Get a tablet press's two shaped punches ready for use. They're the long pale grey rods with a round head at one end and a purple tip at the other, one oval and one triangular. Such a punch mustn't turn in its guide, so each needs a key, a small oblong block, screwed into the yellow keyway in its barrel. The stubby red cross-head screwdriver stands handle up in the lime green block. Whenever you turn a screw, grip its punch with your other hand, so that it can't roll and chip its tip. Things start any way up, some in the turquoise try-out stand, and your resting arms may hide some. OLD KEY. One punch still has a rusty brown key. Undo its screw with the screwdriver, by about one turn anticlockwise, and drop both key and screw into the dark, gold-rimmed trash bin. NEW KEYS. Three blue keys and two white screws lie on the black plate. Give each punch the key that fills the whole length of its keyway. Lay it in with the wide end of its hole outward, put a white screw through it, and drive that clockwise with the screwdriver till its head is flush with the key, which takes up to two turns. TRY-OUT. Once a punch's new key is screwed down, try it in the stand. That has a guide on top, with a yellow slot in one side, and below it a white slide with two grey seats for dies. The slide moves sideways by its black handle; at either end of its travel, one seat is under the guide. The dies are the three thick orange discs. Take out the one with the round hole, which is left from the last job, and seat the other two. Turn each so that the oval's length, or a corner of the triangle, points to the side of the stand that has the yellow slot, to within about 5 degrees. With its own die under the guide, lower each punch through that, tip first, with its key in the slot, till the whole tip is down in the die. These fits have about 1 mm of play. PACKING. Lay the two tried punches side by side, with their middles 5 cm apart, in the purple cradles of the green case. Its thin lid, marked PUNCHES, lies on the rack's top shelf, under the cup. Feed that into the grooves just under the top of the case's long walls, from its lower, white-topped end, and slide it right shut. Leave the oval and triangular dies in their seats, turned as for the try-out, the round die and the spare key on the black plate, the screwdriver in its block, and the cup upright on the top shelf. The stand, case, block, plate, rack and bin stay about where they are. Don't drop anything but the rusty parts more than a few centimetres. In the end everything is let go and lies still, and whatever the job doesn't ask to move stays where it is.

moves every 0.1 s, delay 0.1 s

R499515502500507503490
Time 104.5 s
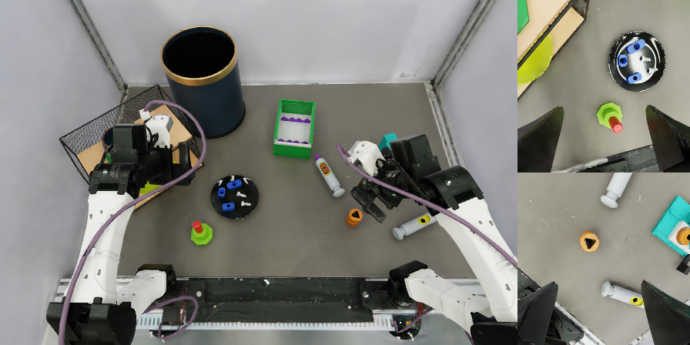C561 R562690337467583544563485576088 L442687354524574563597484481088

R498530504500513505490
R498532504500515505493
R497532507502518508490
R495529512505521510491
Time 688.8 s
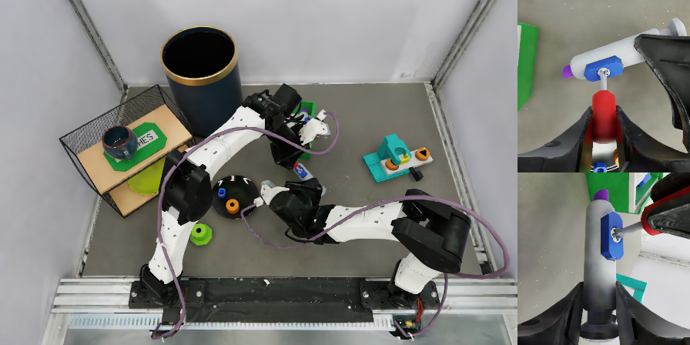C561 R530718361503545589519412544032 L518708370553585494498494400022

R497496502 L497496500516525501490
R498496501 L498496499509514501490
R498496501 L498496499506508501490
R498496501 L497495499501499501490
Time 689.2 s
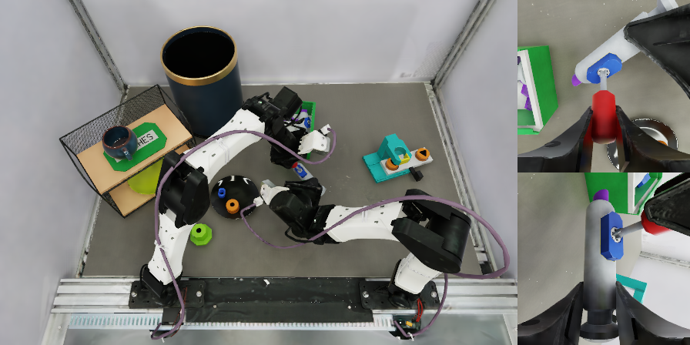C561 R529718361502545589520412544032 L517708370552585493480505402022

R498496501 L497494499497492502490
R498496501 L495491499496492501490
R498496501 L493487499497493501490
R498497501 L491484499498495501490
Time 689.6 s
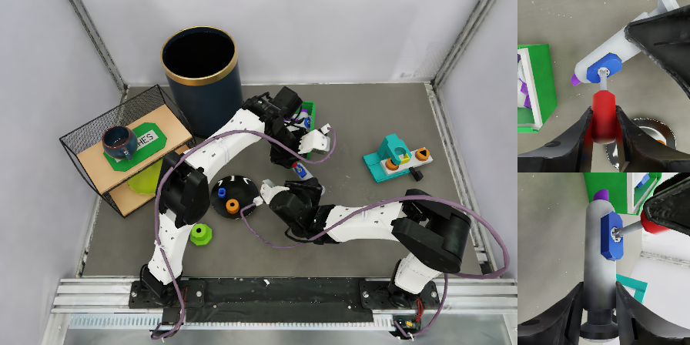C561 R529718361502544590521412543032 L517708370552585494483504401022

R499498501 L490482498498497501490
L491484497498497501490
L492486496498498500490
R502503499 L493489496497498500490
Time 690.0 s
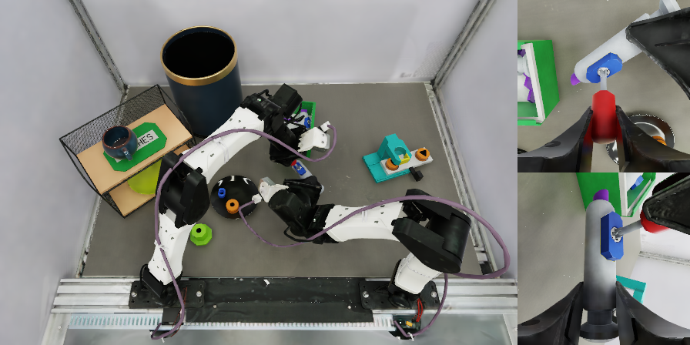C561 R528716362502543590523412541032 L516706371551586495484504401022

R502504498498499498490 L494489495497498500490
R502504498498499498490 L494489495497498500490
R502503499 L494489496498498500490
R503504499498499498490 L495490496
R504504499498500497490 L497491496
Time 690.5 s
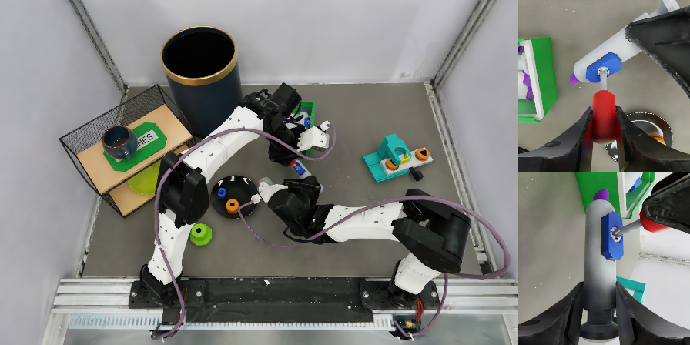C561 R528716362501542591524412541032 L516705370551586495485503401022

R505505498498500497490 L497492496
R505505498498500497490 L498492497
R505505498498500497490 L499492497
R505505498498500497490 L499492498
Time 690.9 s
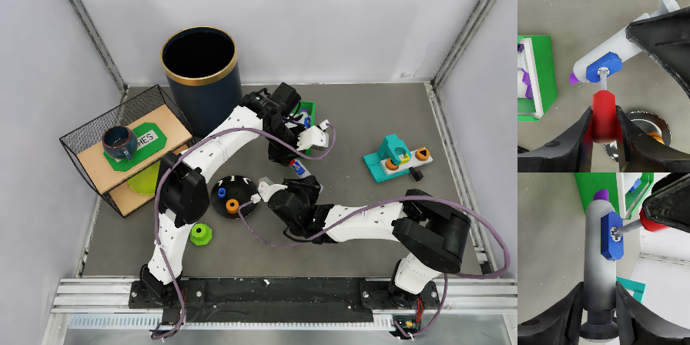C561 R527716362501542591524412541032 L515705370550586495486503401022

R505505499498500497490 L499493498
R505505499498500497490 L500494498
R504505499498499498490 L503496500
R503505499 L507497504502501497490
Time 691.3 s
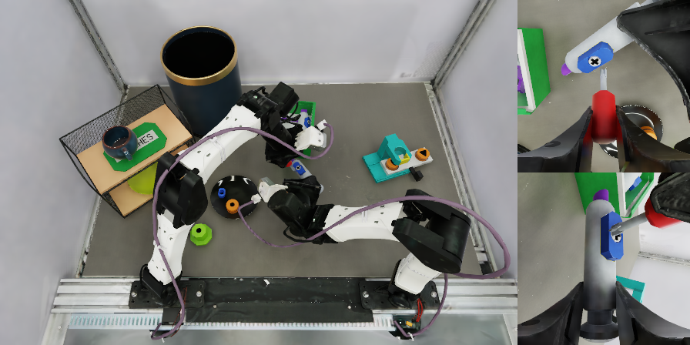C561 R528716361502542591523412541032 L513704368549587493487500401022

R502504499 L508498505502501497490
R501504498 L507498505502501497490
R501504498 L507499505502501497490
R500505498 L506501503
